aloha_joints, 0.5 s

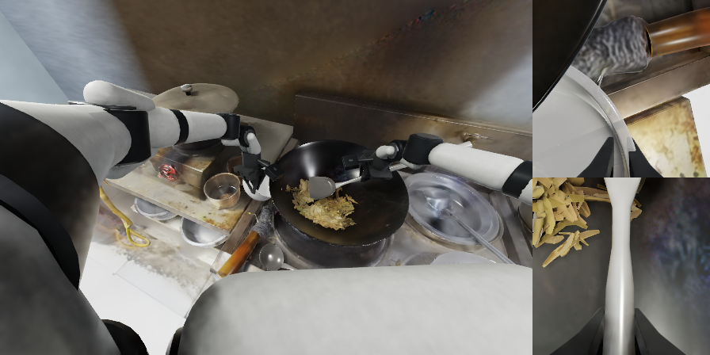R joints -29 62 -40 -106 -17 23 -58, 530 -281 161, 22 10 -97, 97 -2 22, 16. L joints -68 21 -82 -60 1 -14 -79, 485 98 173, -35 1 -94, -69 67 26, 7. Torso joints 689. Base. Camera 65 55 678, 68 0 -73, -3 -100 -3
[-1.185, 0.366, -1.430, -1.047, 0.014, -0.241, -1.380, 0.08, -0.508, 1.078, -0.690, -1.843, -0.294, 0.404, -1.004, 0.17, 0.689, 0.000, 0.000, 0.000]

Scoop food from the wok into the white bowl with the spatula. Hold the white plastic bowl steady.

[-1.185, 0.366, -1.430, -1.047, 0.014, -0.242, -1.379, 0.00, -0.503, 1.068, -0.698, -1.854, -0.280, 0.395, -1.015, 0.00, 0.689, 0.000, 0.000, 0.000]
